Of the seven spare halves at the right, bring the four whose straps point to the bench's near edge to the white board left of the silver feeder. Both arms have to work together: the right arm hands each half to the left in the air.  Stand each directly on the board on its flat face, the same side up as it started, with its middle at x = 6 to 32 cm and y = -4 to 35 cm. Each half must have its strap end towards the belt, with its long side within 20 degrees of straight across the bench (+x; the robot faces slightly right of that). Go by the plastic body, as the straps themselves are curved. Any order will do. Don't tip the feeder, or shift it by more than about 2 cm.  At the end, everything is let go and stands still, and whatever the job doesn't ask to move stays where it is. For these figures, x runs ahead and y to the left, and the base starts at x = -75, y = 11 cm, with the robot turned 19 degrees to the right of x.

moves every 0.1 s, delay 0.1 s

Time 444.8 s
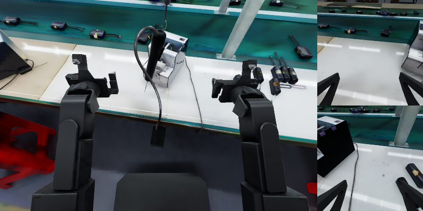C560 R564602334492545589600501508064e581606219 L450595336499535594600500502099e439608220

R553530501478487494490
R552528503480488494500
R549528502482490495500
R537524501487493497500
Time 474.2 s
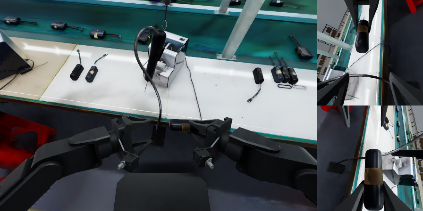C560 R521595286433547557500423564027e623582226 L498598284585534540501576435067e395585220

R495495498 L508490502503501498500
R501497500 L502491502
R501497500 L502492502
R501497500 L502492502
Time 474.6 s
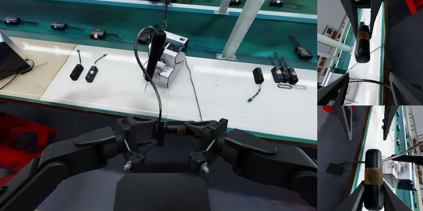C560 R520595286432547557499422563027e621584227 L500598284585533540501577436067e397587221

R501498499 L502492502
R501498499 L502493501
L501495501
L501498501
L500498501
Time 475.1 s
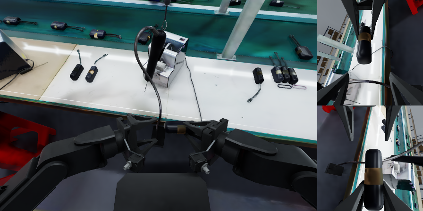C560 R519594285432546557499422563027e621584227 L500596284586532540501578437067e397587221

hold
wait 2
L510497503500500500487
L519494505500500499487
L528491505500500497493
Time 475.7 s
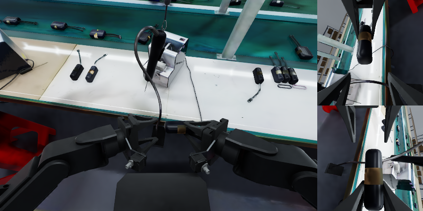C560 R519594285432546557499422563027e621583227 L503595286585532541501578438053e400589223

L528496502
L523499499
L517500500499501498500
L508503500
